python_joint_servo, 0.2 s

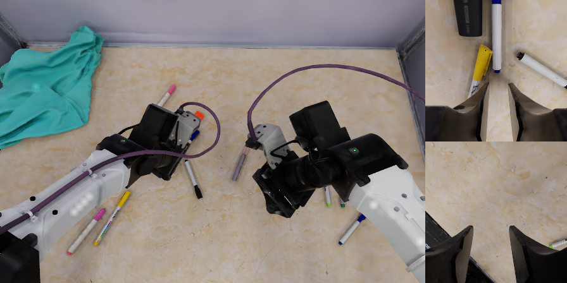R joints 21 95 77 -60 -23 -23, 277 -143 128, 3 45 -89, 73 -62 -29, 48. L joints -28 114 77 -28 3 7, 378 98 22, 33 -24 -91, -58 -82 0, 22. Camera 163 -17 747, 36 1 -93, 1 -100 -1
right.servo_j([0.365, 1.654, 1.348, -1.046, -0.401, -0.410])
right.gripper.move(0.048)
left.servo_j([-0.485, 1.998, 1.348, -0.490, 0.046, 0.115])
left.gripper.move(0.022)

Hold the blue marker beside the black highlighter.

right.servo_j([0.365, 1.654, 1.348, -1.044, -0.401, -0.410])
left.servo_j([-0.488, 2.020, 1.340, -0.468, 0.049, 0.118])
left.gripper.move(0.021)
